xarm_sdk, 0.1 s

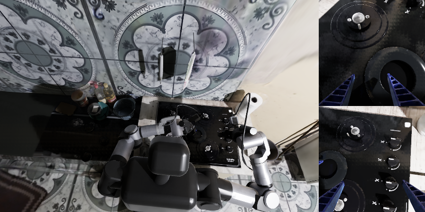R 357 -410 245, 57 9 -82, 17 -99 0, 103. L 417 -216 137, 38 -55 -74, -82 -57 0, 62. Camera -98 5 1267, 51 3 -86, 8 -100 1
right.set_servo_cartesian([357.0, -410.3, 245.2, 179.8, -35.2, 9.6])
right.set_gripper_position(850)
left.set_servo_cartesian([417.5, -216.0, 137.3, -180.0, -41.9, -55.4])
left.set_gripper_position(511)

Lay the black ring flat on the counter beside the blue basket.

right.set_servo_cartesian([356.9, -410.3, 245.1, 179.9, -35.3, 9.6])
left.set_servo_cartesian([415.5, -217.6, 129.3, -180.3, -41.9, -55.2])
left.set_gripper_position(507)
